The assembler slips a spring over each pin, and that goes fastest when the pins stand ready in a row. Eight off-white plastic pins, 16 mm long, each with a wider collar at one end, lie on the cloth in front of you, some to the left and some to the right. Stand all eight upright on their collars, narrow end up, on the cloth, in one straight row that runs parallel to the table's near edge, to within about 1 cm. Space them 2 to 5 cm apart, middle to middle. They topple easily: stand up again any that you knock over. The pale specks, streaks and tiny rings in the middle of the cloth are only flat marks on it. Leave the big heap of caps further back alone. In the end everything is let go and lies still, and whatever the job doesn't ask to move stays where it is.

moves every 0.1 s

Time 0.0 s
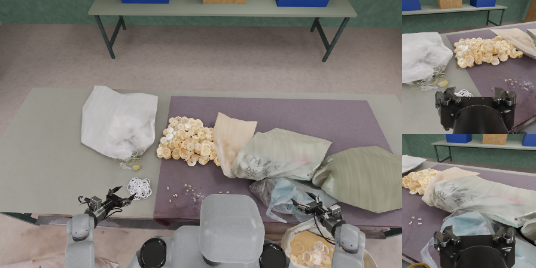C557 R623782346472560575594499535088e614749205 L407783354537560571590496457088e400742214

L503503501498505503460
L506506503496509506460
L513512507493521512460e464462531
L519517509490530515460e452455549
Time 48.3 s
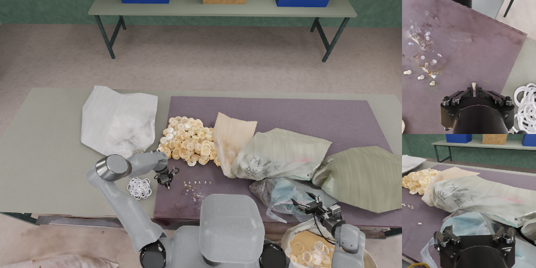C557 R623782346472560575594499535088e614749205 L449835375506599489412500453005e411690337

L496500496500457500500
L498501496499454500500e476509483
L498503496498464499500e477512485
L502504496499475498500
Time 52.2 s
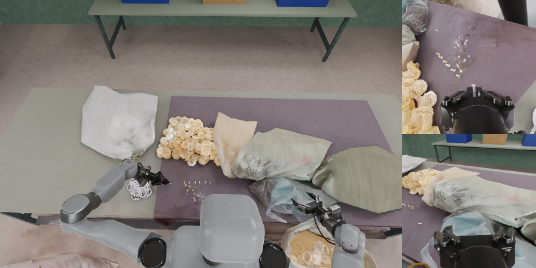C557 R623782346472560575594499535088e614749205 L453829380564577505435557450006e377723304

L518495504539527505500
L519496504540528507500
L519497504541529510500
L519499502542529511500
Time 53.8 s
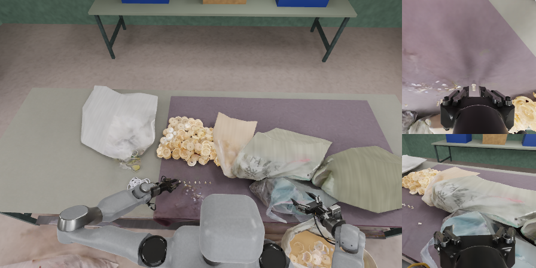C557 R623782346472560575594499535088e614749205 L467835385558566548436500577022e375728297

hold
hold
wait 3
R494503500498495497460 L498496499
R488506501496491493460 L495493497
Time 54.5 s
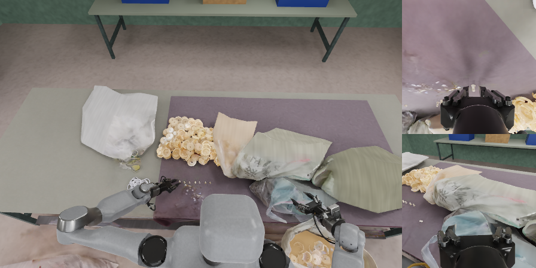C557 R622783346471562573592498539068e617746207 L466835385557566548436500577023e374728295

R473514503493481487460e530461520 L485481489500503499500
R459520503490472483460e541452534 L476471483501505498500
R447528502489468485471 L464463483503506497500
R443529504490469488484 L460459481503508496500
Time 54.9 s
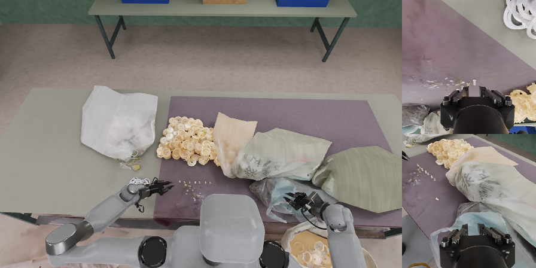C557 R606791348462578550569488571020e632733221 L456824376564564542444502583023e372728277

R440531504491470491500 L453459482504508496500
R439531504493471493500 L451460483505507496500
R441532503494472496500 L454465485505507496500
R442532504494471497500 L458467486505507496500
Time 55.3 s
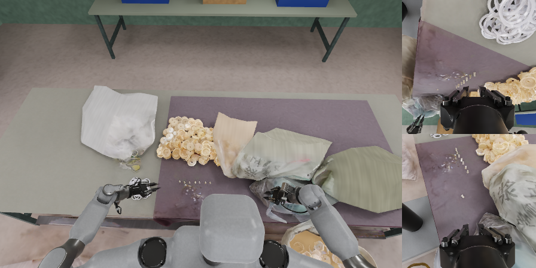C557 R581804351453585524533492594018e645729249 L439809368574557536455501589023e374731259

R445533506494471499500 L468477491503505497500
R446534507494471501500 L478485495502502499500
R449537509495470504500 L491492498
R452539512495470505500 L496496501
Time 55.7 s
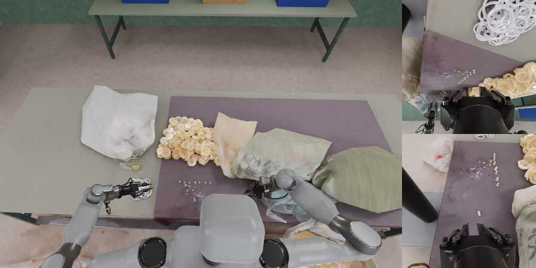C557 R558817355445584496489498599018e648729285 L431804366576555535458500591023e375732255

R464541517496480503500 L499498501
R474540521498490502500
R488529516499497501500e485499535
R497517510e491492520
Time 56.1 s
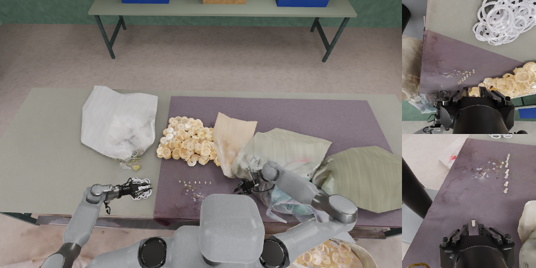C557 R549830361444582485475500597018e642731308 L431804366576555535458500591023e375732255

R502506506
R500502502
hold
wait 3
R498502500500499500500
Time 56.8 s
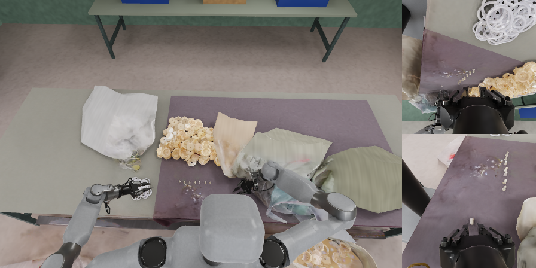C557 R549831362444582486475500597018e641730309 L431804366576555535458500591023e375732255

R497505499500497500500
R495510497
R494513497500498500500
R495511496e494495510
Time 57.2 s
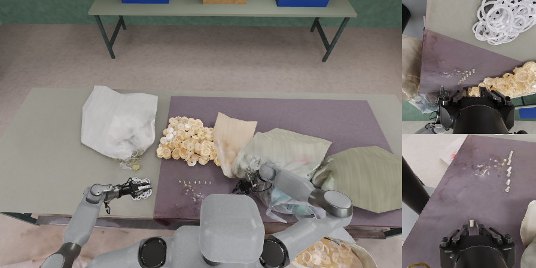C557 R547835362445582484472500596018e640731312 L431804366576555535458500591023e375732255

R496508498e495493509
R499504499500500499487
R500504499500500499488
R502503497499500499493
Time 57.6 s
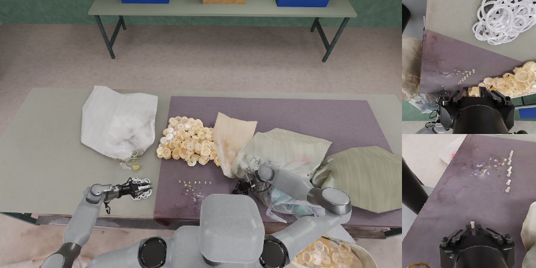C557 R546836362445582484472499596006e638729314 L431804366576555535458500591023e375732255

R501503497
R501503497
R501503497
R501502498500500500505
R501502498
R502502498
R502502497
R502503497
R501502498
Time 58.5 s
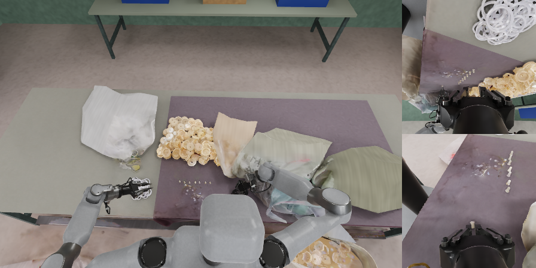C557 R546836362444582485472499596006e639729314 L431804366576555535458500591023e375732255

R501502498
R501495496500499499500
R500488494501498500500
R494482499517487504500
R488479505533477508500
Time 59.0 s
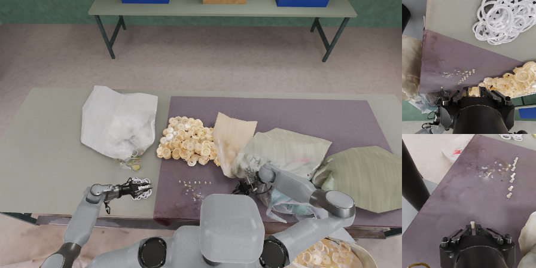C557 R545832362445583492460482590006e641728310 L431804366576555535458500591023e375732255

R482479504538472508500
R481484504538472505500
R479487506539472503500
R478489507539473501500
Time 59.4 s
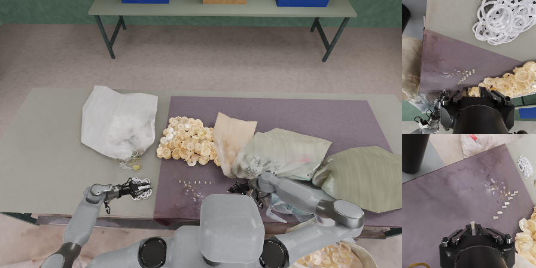C557 R539827367441579517432441543006e644728301 L431804366576555535458500591023e375732255

R477493507539474498500
R477496508539475497500
R477498508539475494500
R479501509539477492500e493500517
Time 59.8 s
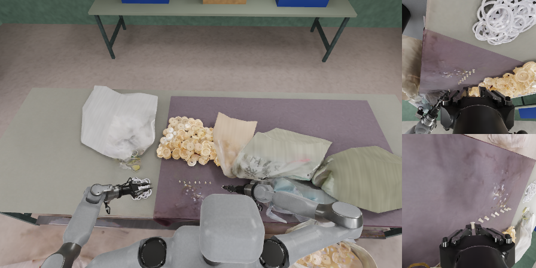C557 R531826374439569540421443478006e644730302 L431804366576555535458500591023e375732255

R477503509539478490500e489499525
R481507509540479487500
R482511510538481486500
R483517511536484486500
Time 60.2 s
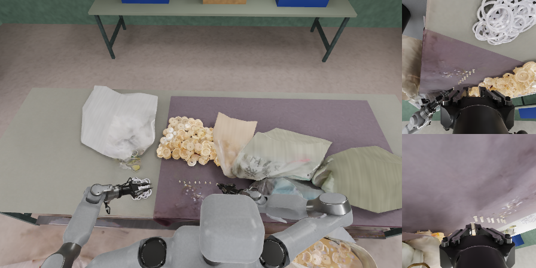C557 R523828379438553558427487433006e639732313 L431804366576555535458500591023e375732255

R489518512522491491500e474505539
R494519509506498497500e477499532
R499511511
R500507508
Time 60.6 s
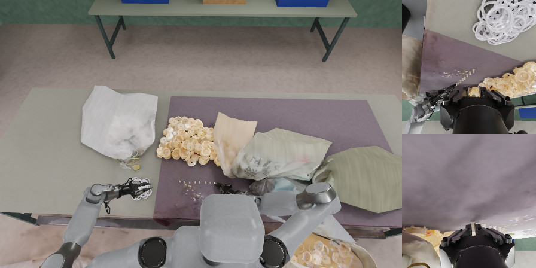C557 R521834382438550561430500429006e632734325 L431804366576555535458500591023e375732255

R501504504500500500517
R500501502500500500517e492492510
R500500502500500500513e492491510
R501500502
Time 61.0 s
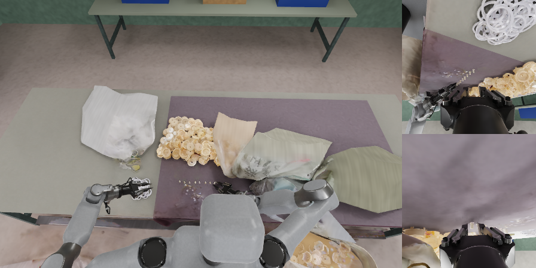C557 R521835383438550560430499428022e630732327 L431804366576555535458500591023e375732255

R502500502
R502500502
R501500502
hold
hold
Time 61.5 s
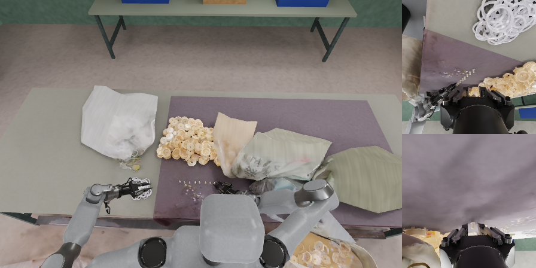C557 R521835383438550560430499429022e630732327 L431804366576555535458500591023e375732255

hold
hold
hold
R503496497
R506493494
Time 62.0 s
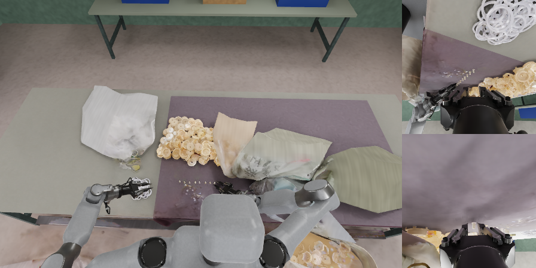C557 R522834383438550561430500429022e631731326 L431804366576555535458500591023e375732255

R512480487
R516470482
R512471485e519480473
R506477489e513486480
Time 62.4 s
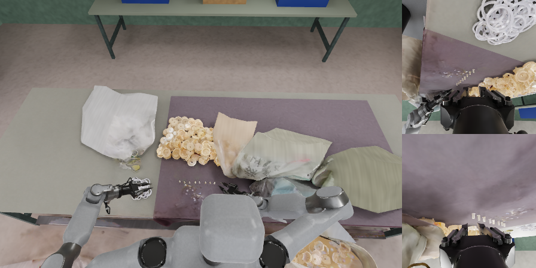C557 R528825378438550561430500429022e637725316 L431804366576555535458500591023e375732255

R502487494
R500494497
R498498498
R498499498
R498499498
R498498498
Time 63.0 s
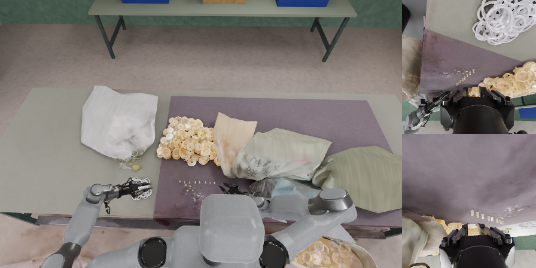C557 R528823377438550561430500429022e639723314 L431804366576555535458500591023e375732255

R499499499
hold
hold
hold
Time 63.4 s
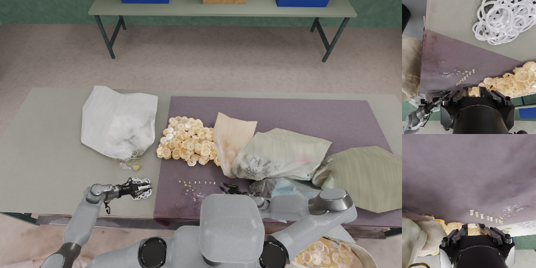C557 R528823376438550560430500429022e639723314 L431804366576555535458500591023e375732255

hold
hold
hold
hold
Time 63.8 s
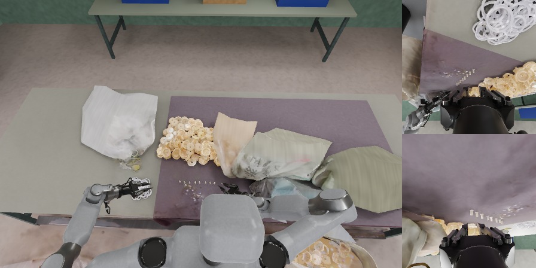C557 R528823376438550560430499429022e639723314 L431804366576555535458500591023e375732255

hold
hold
hold
hold
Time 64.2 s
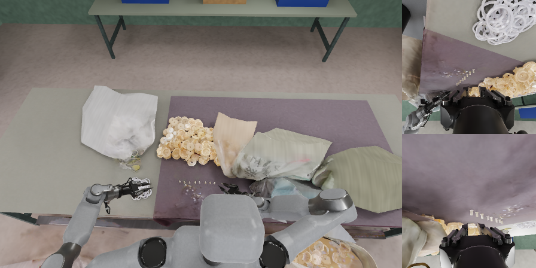C557 R528823376438550560430499429022e639723314 L431804366576555535458500591023e375732255

done
